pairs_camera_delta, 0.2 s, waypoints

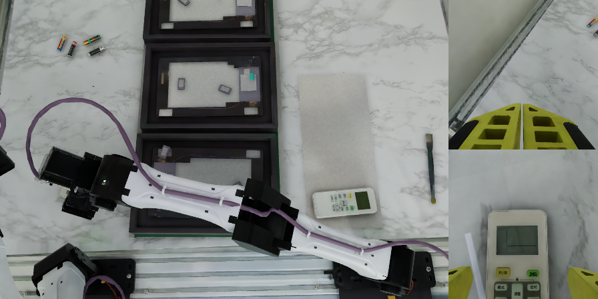R -301 79 838, -51 12 85, 26 -92 29, 71. L -435 -5 697, -39 -41 82, 84 -52 14, 0. Camera 856, -3 -30 -95

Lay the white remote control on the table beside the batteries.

R: position x=+8 y=-10 z=-35 rotation rx=-0.2 ry=+0.9 rz=-0.3 grip=+1 | L: position x=+0 y=+0 z=+0 rotation rx=-0.1 ry=+0.0 rz=+0.0
